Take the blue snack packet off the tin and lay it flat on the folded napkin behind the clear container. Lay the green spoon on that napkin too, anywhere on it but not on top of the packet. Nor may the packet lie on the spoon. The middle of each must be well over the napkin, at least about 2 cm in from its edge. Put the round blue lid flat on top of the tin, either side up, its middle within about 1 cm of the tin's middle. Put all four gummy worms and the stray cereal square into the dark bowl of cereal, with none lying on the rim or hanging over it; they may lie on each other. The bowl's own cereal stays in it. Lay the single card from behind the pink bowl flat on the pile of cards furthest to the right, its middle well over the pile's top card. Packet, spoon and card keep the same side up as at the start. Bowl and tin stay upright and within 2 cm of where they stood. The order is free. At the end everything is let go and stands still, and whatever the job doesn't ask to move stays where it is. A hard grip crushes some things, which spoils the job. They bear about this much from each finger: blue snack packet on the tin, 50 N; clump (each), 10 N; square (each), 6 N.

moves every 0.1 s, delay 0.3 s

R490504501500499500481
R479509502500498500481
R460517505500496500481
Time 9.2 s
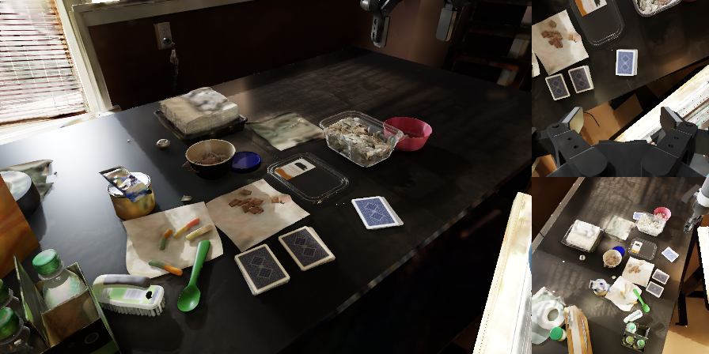C536 R545540368500600501597499522085

R443524507500494500490
R425531509500490500488
R412537510500487500500
R403541510500485500500
R398543511499483500500
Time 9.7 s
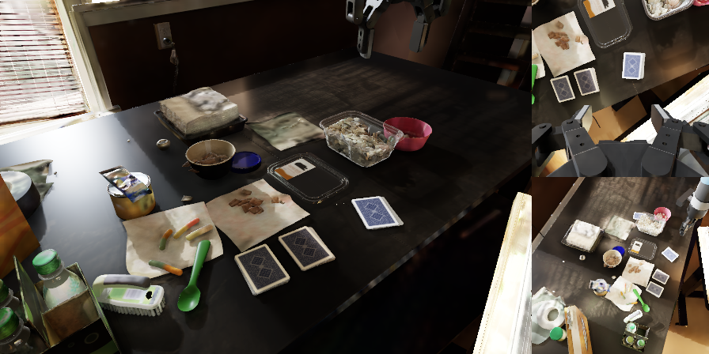C536 R535544370500600501597500526066

R396545510499481500500
R394545511499480500500
R394546510500480500500
R393546510500479500500
R393546510500479500500
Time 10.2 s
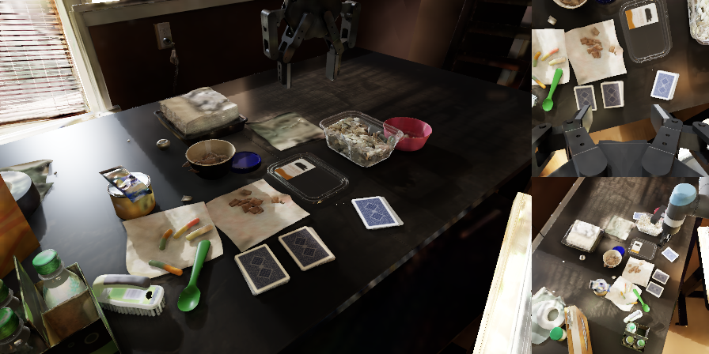C536 R506556374500600501591500542066

R394547510500480500500
R394547511499481500500
R394547511499482500500
R395547511499484499500
R396546510499485499500
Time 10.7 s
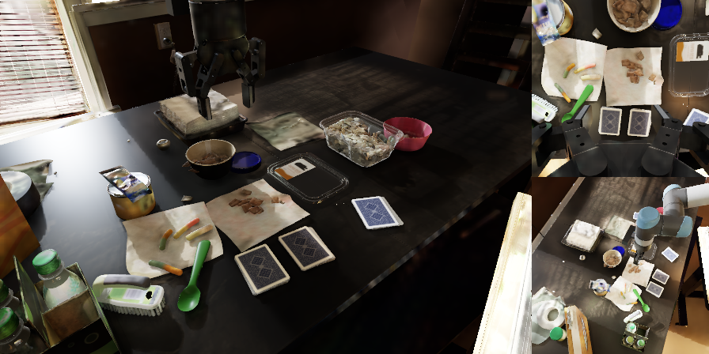C536 R474569377500600501580500560066

R402545509500489499500
R409543508500492500500
R422541507500495500500
R433539506
R451536504
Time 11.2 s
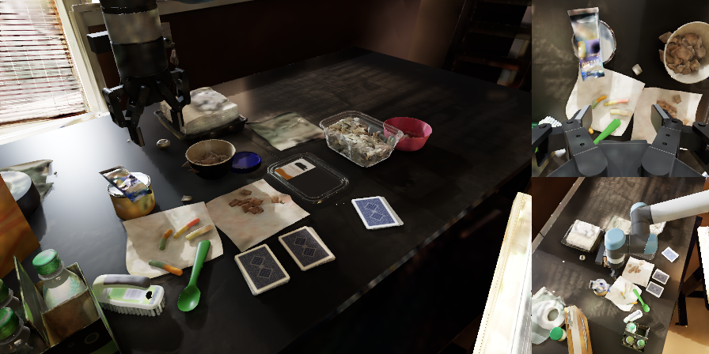C536 R443582381500600500570500571066

R466534502
R479526500
R489519499
R494512498
R497508498
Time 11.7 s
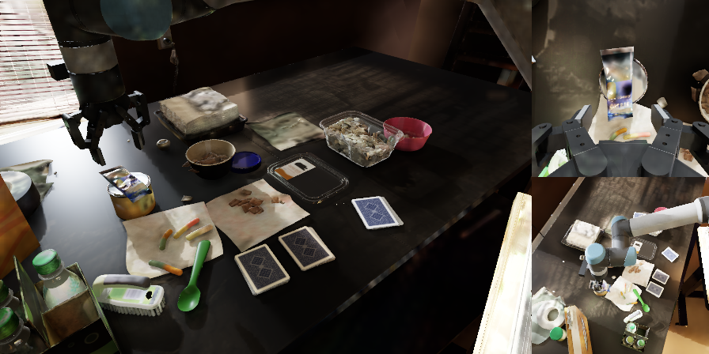C536 R426592383499600501568500573066

R499505498
R500504498
R500503498
R500502498
hold
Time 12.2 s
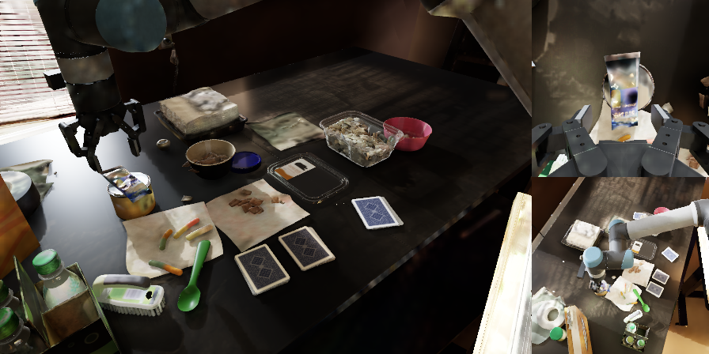C536 R425594383499600500568500573066

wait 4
R500510504500499500500
R500520507500498499500
R500529508500497499500
R500536508500497499500
R501533507
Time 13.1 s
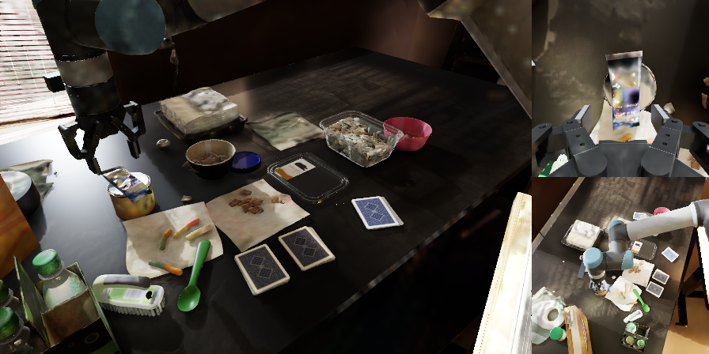C536 R424595382500600500568500573066

R501529505
R502521504
R502514503
R502508503
R502505503
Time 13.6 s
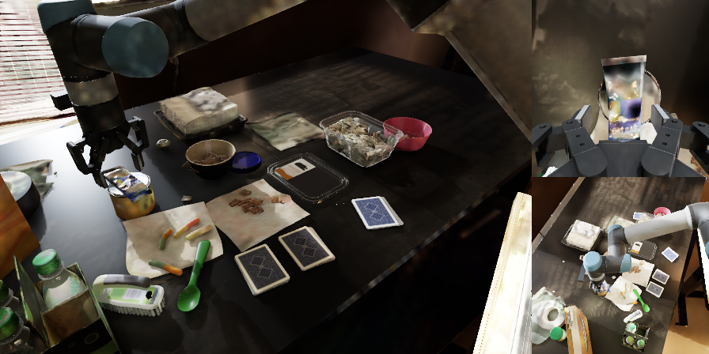C536 R424604384500600500566500575066

R502503503500500500464
R502502502500500500464
R501501502500500500464
hold
R500499500500500500472
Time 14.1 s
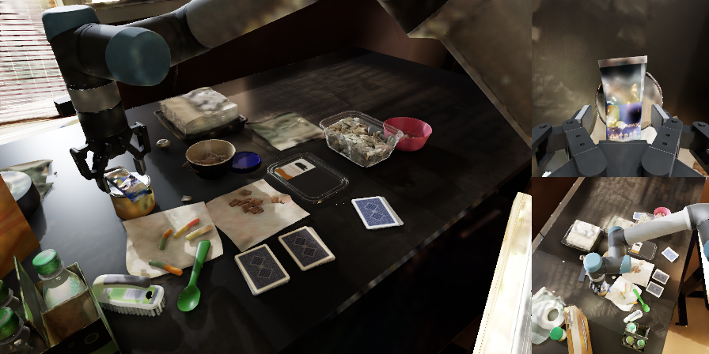C536 R424606384500600500566500575066

R500499500500500500485
R500488500500500500486
R501477500500500500486
R512464512
R523453524
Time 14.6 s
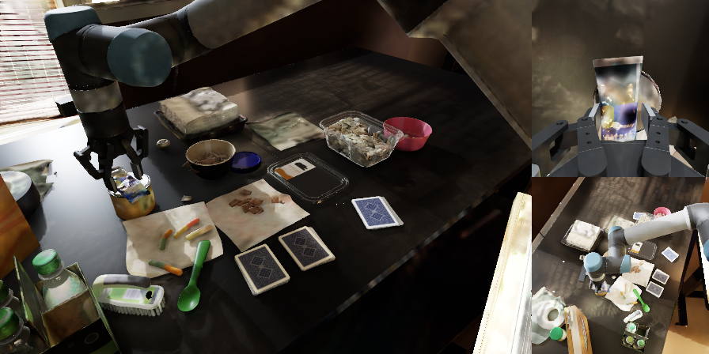C536 R425607384500600500566500575044

R540457543
R555466559500502501490
R567477570500504501490
R574485576500505501490
R577489579500507501490
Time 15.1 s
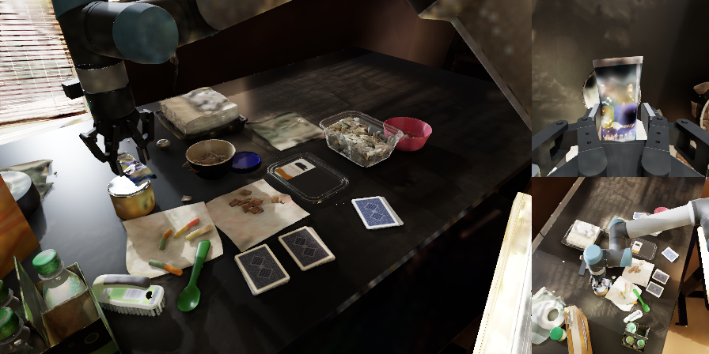C536 R431598391501600500566500575044

R578492580501508501490
R579493581501509501490
R579494581501510501490
R580494581501510501490
R580494581500510501490
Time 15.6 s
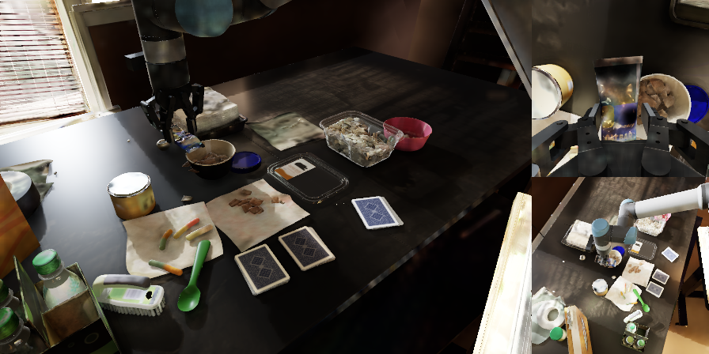C536 R454595415501600499571500570044

R580494581500510500490
R580494582500509500490
R579498581501509500490
R578502580501508500490
R567520569501506501490
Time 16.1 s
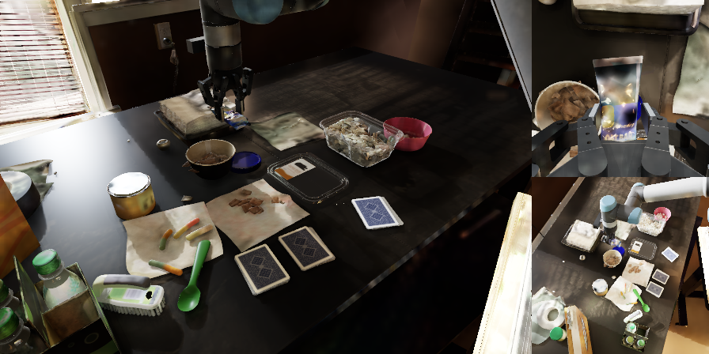C536 R477595440501600499578500563044

R557538558501505501490
R539552541501503501490
R525561526
R513559514
R506555507
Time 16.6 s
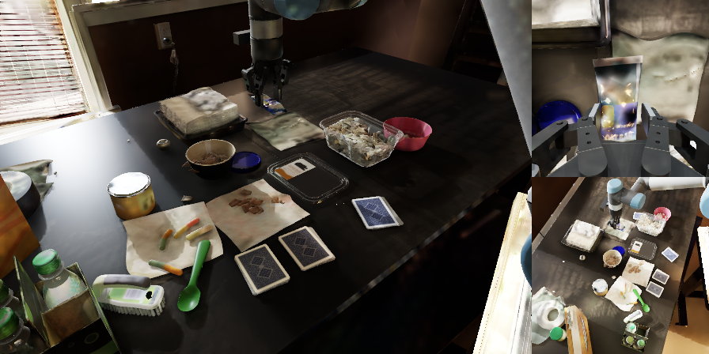C536 R498601461500600500582500557044

R502545503
R501536501
R500524500
R499514499
R499508499
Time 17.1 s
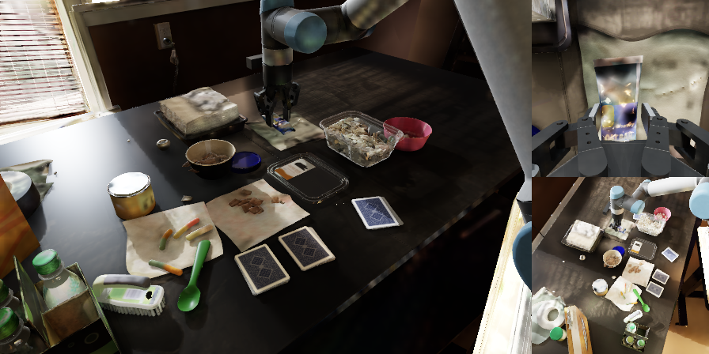C536 R501617465500600500583500556044

R499504499
hold
hold
hold
hold
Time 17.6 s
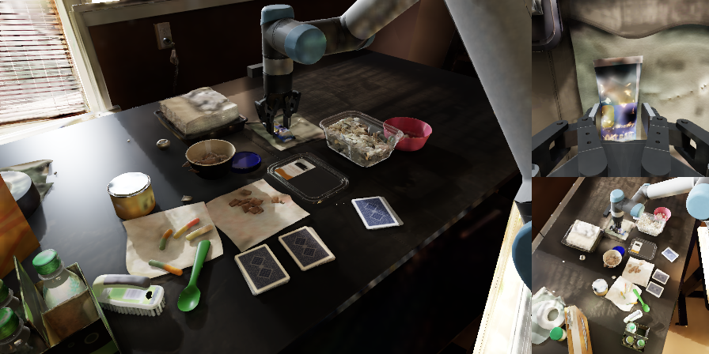C536 R501621465500600500583500556044

hold
R499491500500500500516
R499483500500500500516
R499465500500500500516
R499447500500500500516
R490431489500504500515
